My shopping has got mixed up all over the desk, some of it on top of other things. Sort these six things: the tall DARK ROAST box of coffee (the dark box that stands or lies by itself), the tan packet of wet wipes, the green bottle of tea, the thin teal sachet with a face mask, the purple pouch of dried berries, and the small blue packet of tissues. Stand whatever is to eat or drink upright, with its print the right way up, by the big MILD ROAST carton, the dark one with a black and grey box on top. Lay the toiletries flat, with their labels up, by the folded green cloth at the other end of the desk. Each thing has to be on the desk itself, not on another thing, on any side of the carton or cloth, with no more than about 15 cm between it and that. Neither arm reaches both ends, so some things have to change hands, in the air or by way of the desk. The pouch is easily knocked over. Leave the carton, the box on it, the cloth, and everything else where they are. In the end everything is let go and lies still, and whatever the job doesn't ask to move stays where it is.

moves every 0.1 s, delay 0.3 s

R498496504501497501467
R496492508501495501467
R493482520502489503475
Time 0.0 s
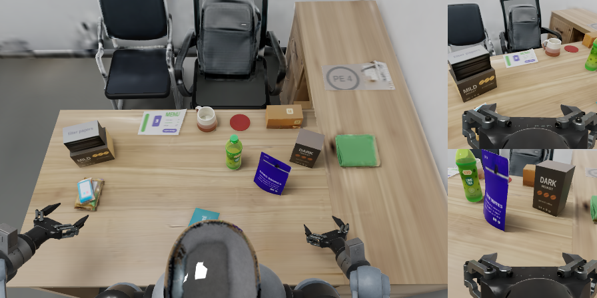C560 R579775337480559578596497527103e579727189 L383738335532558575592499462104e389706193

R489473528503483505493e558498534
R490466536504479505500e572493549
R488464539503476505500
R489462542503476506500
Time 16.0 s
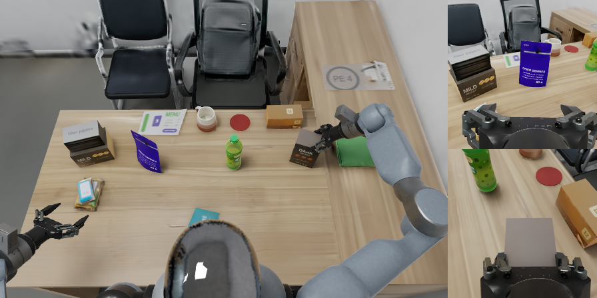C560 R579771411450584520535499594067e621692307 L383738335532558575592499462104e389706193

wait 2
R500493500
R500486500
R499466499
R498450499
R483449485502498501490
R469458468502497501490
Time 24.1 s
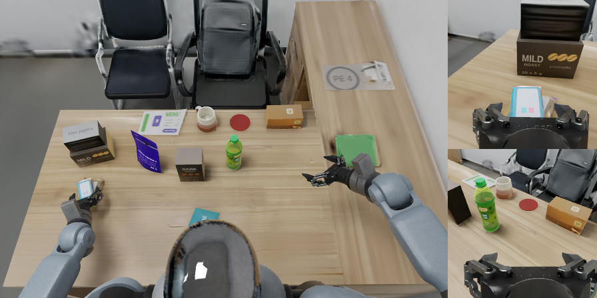C560 R573747375455567559579499561103e634689244 L364787371471557577594501535085e369720227

hold
L500501500500499500460
L500501500500499500460
L501501500500500500460
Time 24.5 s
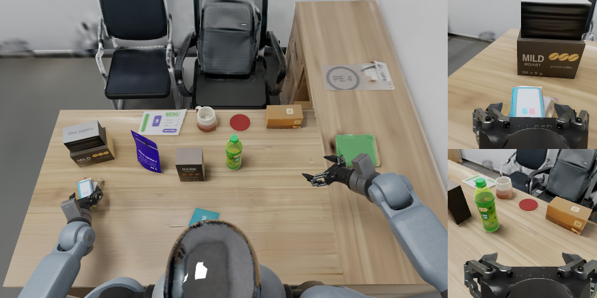C560 R573747375455567559579499561103e634689244 L363788372471557577594501535085e369720228

L501501500500500500460
L500501500500500500460
L500501499500500500460
L500501499500500500460
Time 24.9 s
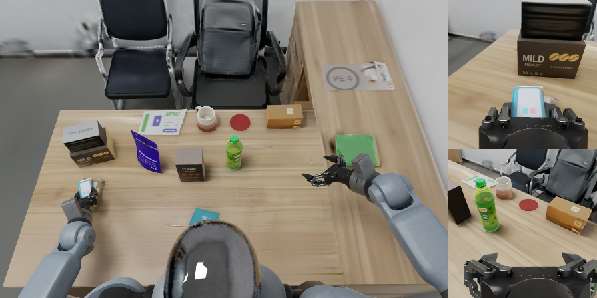C560 R573747375455567559579499561103e634689244 L363788372471557577594501535049e369720228

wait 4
L500494500
L500487500
L506469500
L512455500501502500490
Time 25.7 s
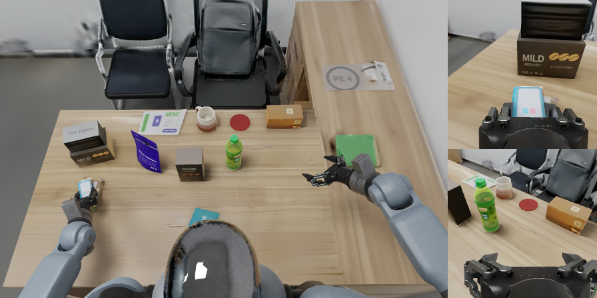C560 R573747375455567559579499561103e634689244 L363788372471557577594501535049e369720228

L537461497501509500490
L557477491501513500490
L569490487500515500490
L569493488500515500490
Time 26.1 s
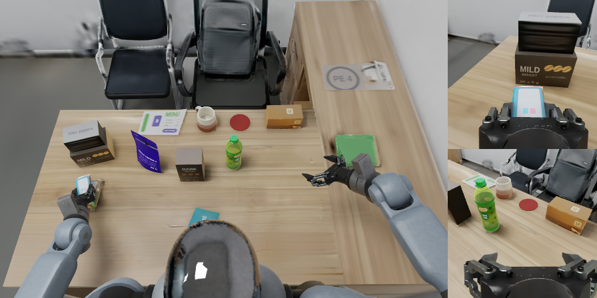C560 R573747375455567559579499561103e634689244 L369774371474557578595501531049e370717225

L570495488500515499490
L570496489501516499490
L571496491501516500490e489487514
L570497491500515500490e486489524
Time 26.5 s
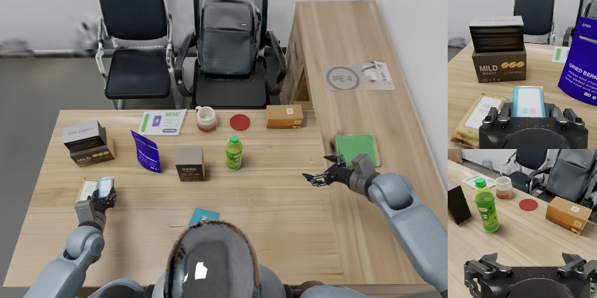C560 R573747375455567559579499561103e634689244 L392772366489558581599501513049e370714222

L571495494500515500490
L570495496501515500490
L570495499501516500490
L569497500501516499490
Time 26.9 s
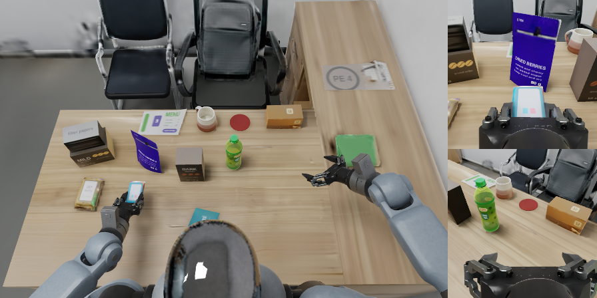C560 R573747375455567559579499561103e634689244 L421772362506558581600501492049e366711228

L567496503501515500490
L569496504501515499490
L569495507502515499490
L566497508501514500490
